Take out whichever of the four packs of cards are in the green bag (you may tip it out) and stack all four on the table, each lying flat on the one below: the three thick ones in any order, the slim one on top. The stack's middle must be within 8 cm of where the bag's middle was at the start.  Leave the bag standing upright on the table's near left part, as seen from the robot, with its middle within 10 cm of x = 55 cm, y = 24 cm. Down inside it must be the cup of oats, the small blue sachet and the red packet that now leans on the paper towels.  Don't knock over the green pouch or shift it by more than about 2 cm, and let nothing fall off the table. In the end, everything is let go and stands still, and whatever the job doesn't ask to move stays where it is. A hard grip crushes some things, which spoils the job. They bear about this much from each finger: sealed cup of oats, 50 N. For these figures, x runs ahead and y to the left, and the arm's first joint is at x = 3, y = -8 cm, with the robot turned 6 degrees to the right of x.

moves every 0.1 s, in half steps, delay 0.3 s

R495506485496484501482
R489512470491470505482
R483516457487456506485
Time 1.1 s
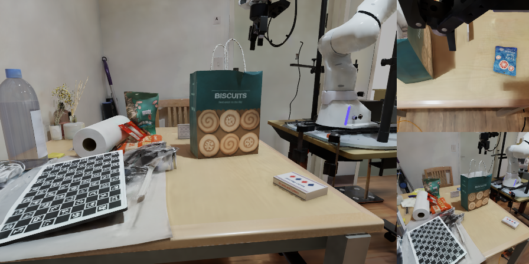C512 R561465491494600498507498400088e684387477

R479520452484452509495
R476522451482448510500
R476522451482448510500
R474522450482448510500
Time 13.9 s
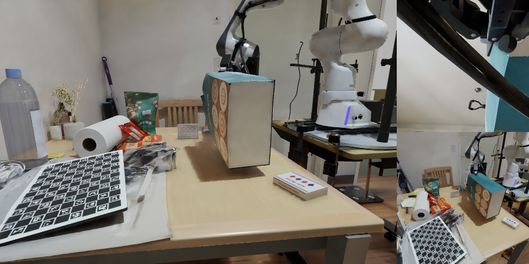C512 R518491426465504406500400495005e601390457

R474494510481514508495
R474494512481514508495
R476488512484512509495
R479482513488510510495
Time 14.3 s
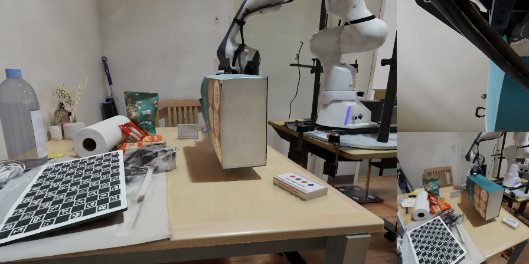C512 R516493426461500408499400501005e597393456

R479476515491508511495
R479472513491508511495
R479470513492508513495
R481470512491508511495
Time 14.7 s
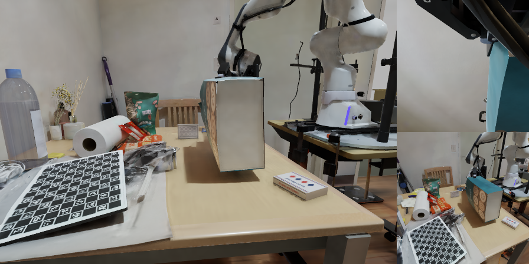C512 R515496426458496409498400505005e594396454

R485478511495506510495
R492488507498504507495
R497496503
hold
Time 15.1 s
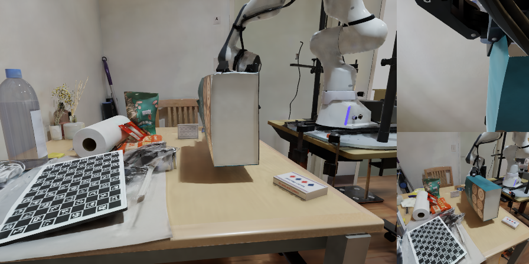C512 R514493427456493410500400508005e594396455

hold
hold
hold
hold
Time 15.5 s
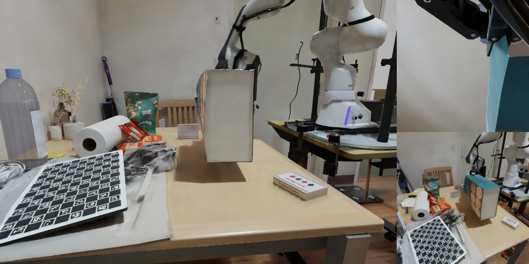C512 R513492428455491411503400509005e594396455

hold
R497512524487498500495
R492522549472498498495
R487536573461498497495
R481550586458496494495
R477550574464494490495
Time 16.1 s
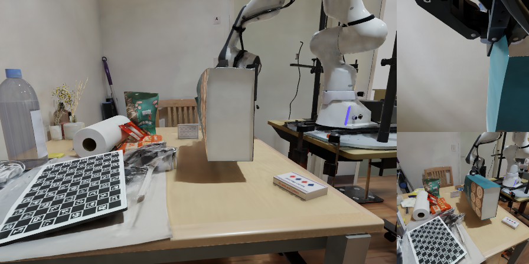C512 R513492428456490411503401510005e593396455

R475540556467490487495
R474526537472488486495
R473512527475488487495
R475504520475488487495
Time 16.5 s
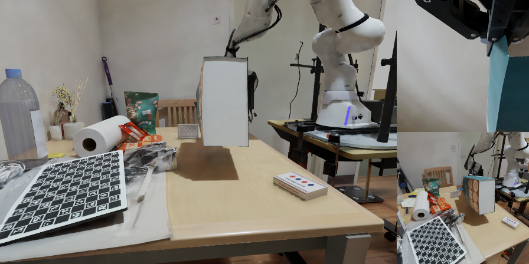C512 R512497441454471416504405531005e578410460

R476502518475490487495
R480500508477490486495
R482502502479492488495
R485496486482492489495
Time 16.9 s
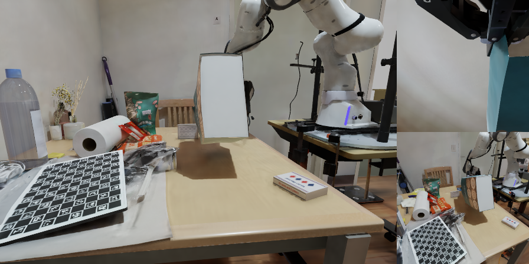C512 R510499446455463419499409542005e572419465

R487492473484492490495
R491492459487492492495
R493492452487494492495
R495492443489494491495
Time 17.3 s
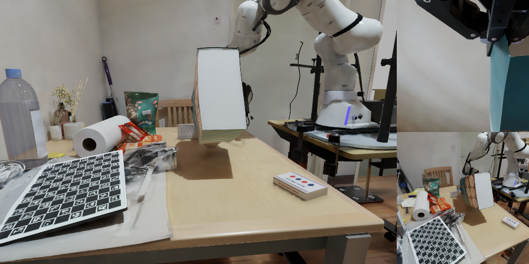C512 R508499446455457422496413550006e570422467

R497490436489494491495
R499490429489496491495
R499490429491496490495
R501492443495496491495
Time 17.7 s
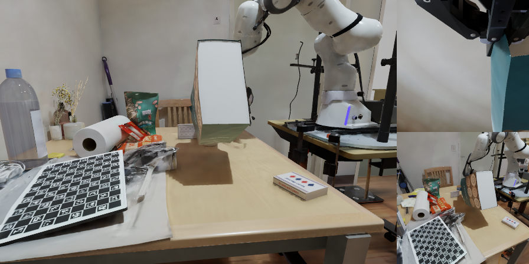C512 R507498439456452424495417555006e570422466

R501496449497496490495
R501500458499496490495
R502502460499498490495
R501504464501498489495
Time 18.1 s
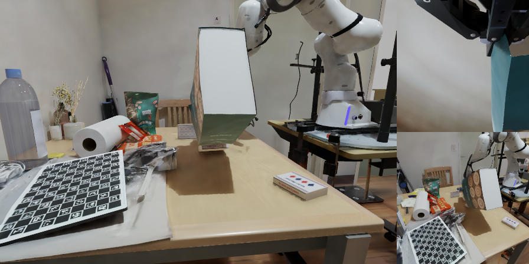C512 R507496431457447427494421561006e570423464

R502508466499498490495
R503510468499496490495
R503512470499496490495
R504516472496496489495
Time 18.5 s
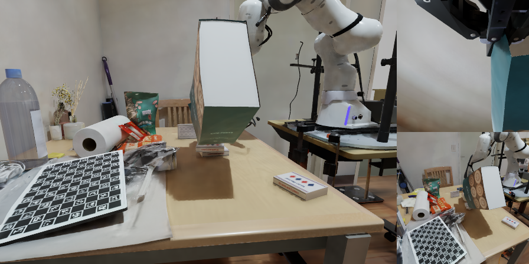C512 R507495427457445429495423563006e570423463

R502518474495496489495
R502520480495496489495
R503524484499496490495
R501526491499496490495
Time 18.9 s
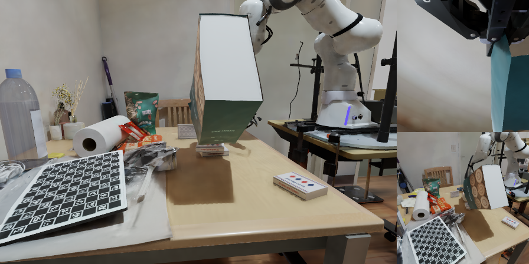C512 R507494424457443431494425566006e571423462

R502526493501496489495
R500526494501496489495
R502526493501496489495
R502526493503498491495
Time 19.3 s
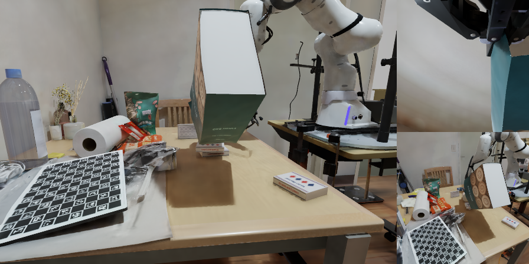C512 R508493422457441432494426567006e570423462

R500524492504498492495
R500522492505498494495
R498520492505498494495
R498520492505498494495
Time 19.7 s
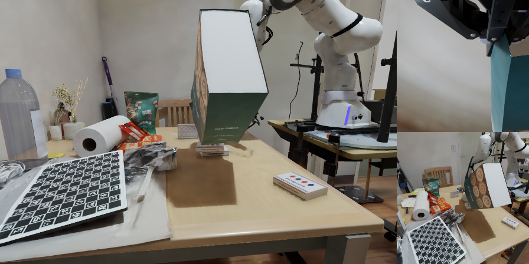C512 R508494422456441432492427568006e570423462

R500500494501500497495
R503482495500500500495
R491484471504498486495
R481486445509494470495
R471488425516492457495
R469486413520490450495
R473484412519490448495
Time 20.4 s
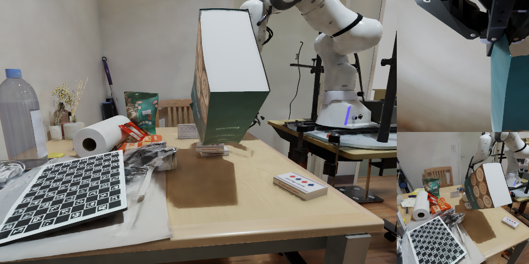C512 R507494421455442432490428568006e571422462

R477484413521490447495
R481492418521490447495
R483502424519490448495
R482512430519490448495
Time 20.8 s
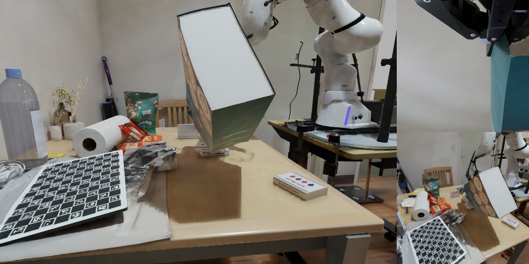C512 R501496409447459426469428562006e577412460

R481522433519492448495
R475530434519490448495
R471534434520490450495
R469542434520490450495
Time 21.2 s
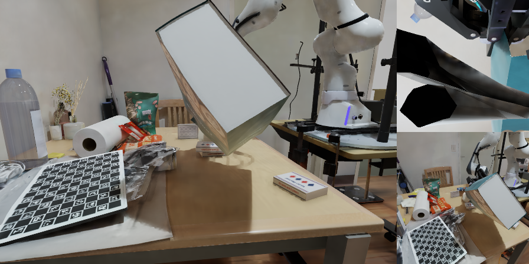C512 R497499397443481420447434553006e586403457

R472548436520488450495
R473558439521486452495
R472566444521486452495
R470580451522486451495
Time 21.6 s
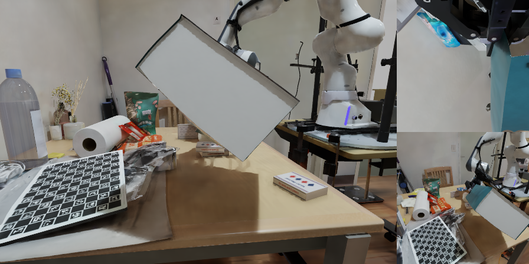C512 R493505388444503417429447547006e589400454

R469590453522486451495
R470592457522486451495
R469592461522488451495
R469588468520488458495
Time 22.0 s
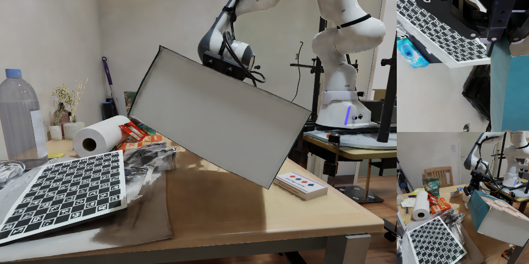C512 R491514380452523415415465538006e588402451

R468580472519490467495
R471566480516494476495
R474558485515494481495
R480548489514494485495
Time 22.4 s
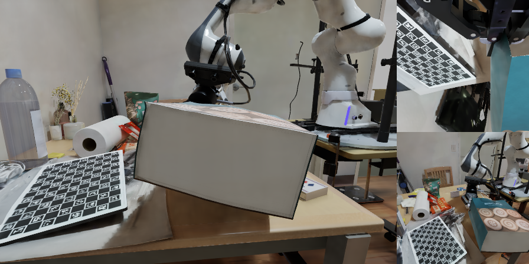C512 R489526375466539415406485531006e584409447

R481540491513494488495
R481532493513496490495
R482526495512496492495
R484520497513496496495
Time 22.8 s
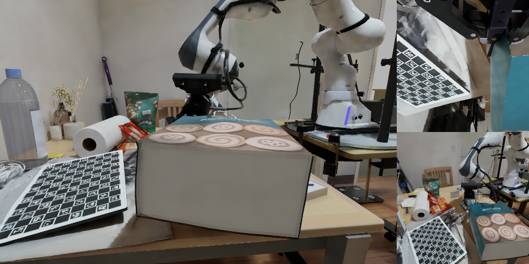C512 R488534373473545415404495528006e580415445

R484518497512496498495
R487520498511496501495
R487520500509496503495
R487516500509496503495
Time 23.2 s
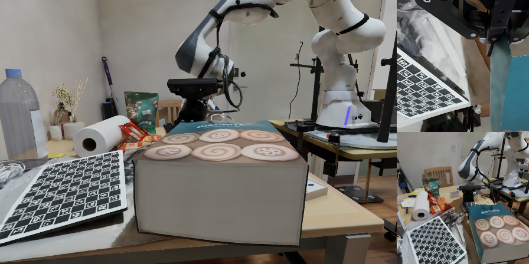C512 R487539372477548416404501528006e578419444

R487510500510496505495
R487502500510496505495
R487498500510496505495
R488498502510496505495
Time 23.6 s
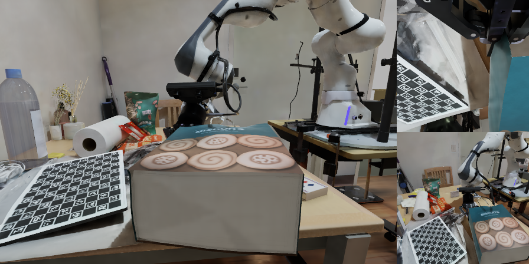C512 R487542372477549416404502527006e577421443

R490500501510496505495
R492500500508498504495
R494500502
hold
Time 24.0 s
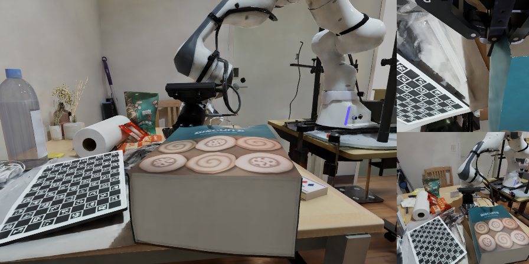C512 R486542372477550416404501527006e577421443

hold
hold
hold
hold
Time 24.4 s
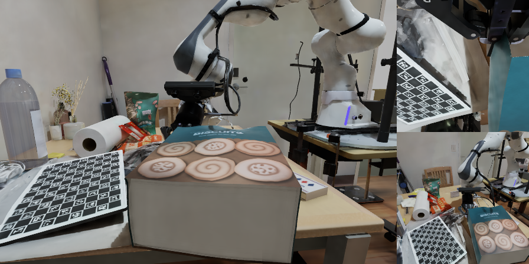C512 R485542371477552418403499526006e578421442

hold
hold
R510482526500500500540
R517464555500500500540
R542452569500498500540
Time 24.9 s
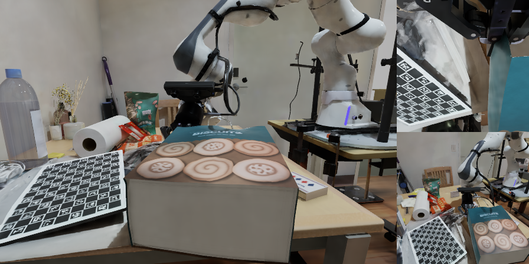C512 R485542372477552418404499526005e578421442

R566440572497498499540
R579438559496498499540
R599442541496496501540
R615448525497494503539
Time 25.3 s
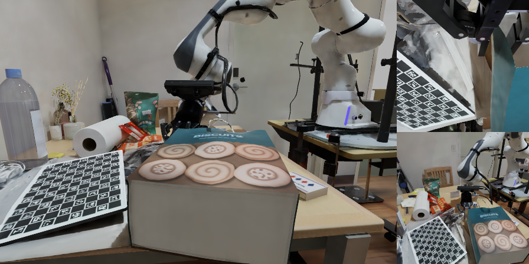C512 R485541376476554419404498527026e578420443

R626452515497494505530
R607458508497494505522
R606456498502492506513
R605454488506492506500
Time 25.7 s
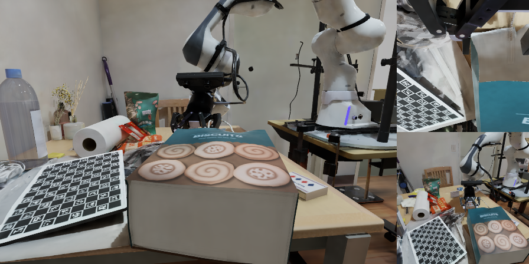C512 R495536384478555419404500527065e583410447

R612452482511490507500
R596458485511492507500
R595458481513490508500
R595458477518488509500
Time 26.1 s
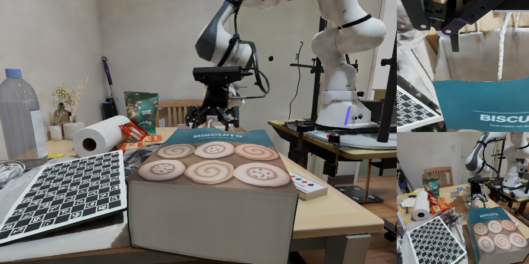C512 R508532383481556420403501524083e589402448

R600460473519486509500
R588464479517488507500
R591466476518486505500
R593468475522486504500
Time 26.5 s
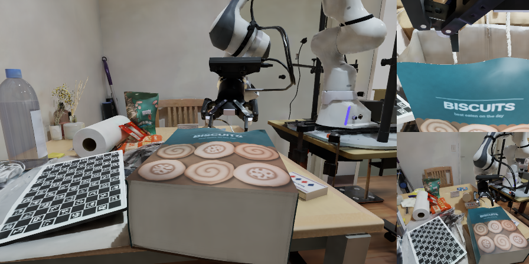C512 R519528378483561423402497519083e597396447

R598470472524486503500
R585472478520488502500
R588480475522486504500
R588488475528482502500
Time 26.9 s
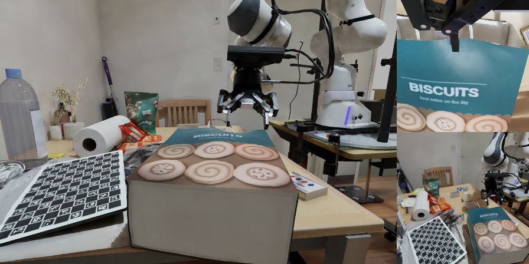C512 R529525372487568428401494512083e604392446

R588494475530482503500
R590506468535478504500
R592516465537476505500
R575518479530480503500
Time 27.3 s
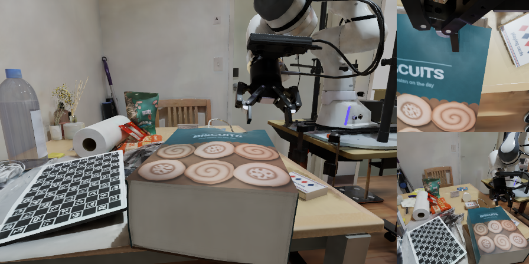C512 R538523366490575435400492505083e610389445

R559528488533480504500
R546540498539478503500
R532550509545474505500
R527558513547474504500
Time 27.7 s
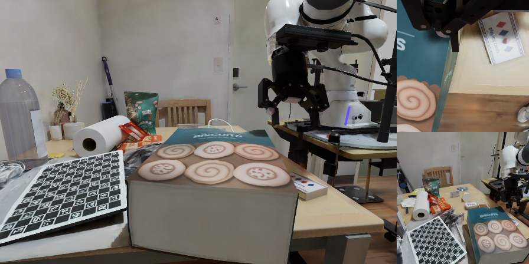C512 R551524358496586450401490491083e615389440

R523560512544474501500
R514554512540476500500
R505548511535480498500
R501534510524486497500
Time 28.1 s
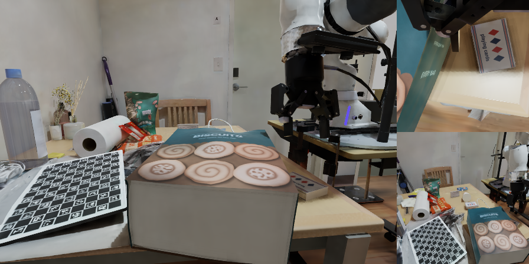C512 R556530357498595470403490476083e617391435

R501528510522488495500
R501526510520488496500
R504526511522488497500
R507526510522486497500
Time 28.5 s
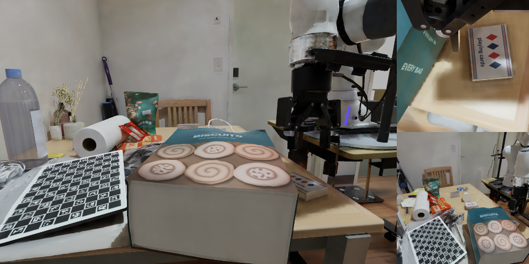C512 R556535357498599484406493466083e618394429

R509528510522486497500
R509524510518488497500
R505518509513492496500
R505512511509496495500
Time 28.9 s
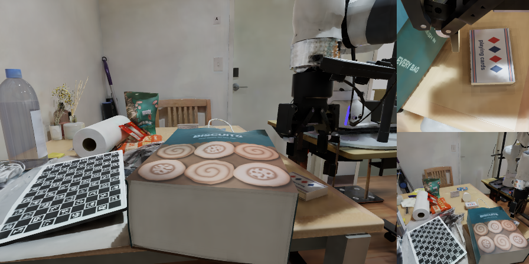C512 R556538358498600493408495461083e618396426

R504508511507496496500
R506504513506498494500
R508504512506496494500
R507504508505498496500
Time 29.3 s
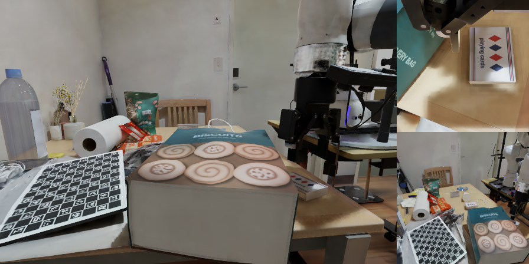C512 R556540358497600497409496458083e619398424

R504504505
R503502503
hold
hold
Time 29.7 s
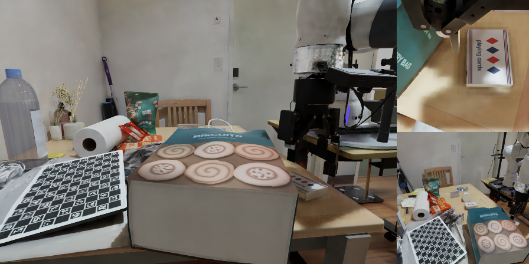C512 R557540359499600499409499458083e618398423

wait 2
R499526496
R498546494499502498500
R498552492
R499556490
R498554486494502500500
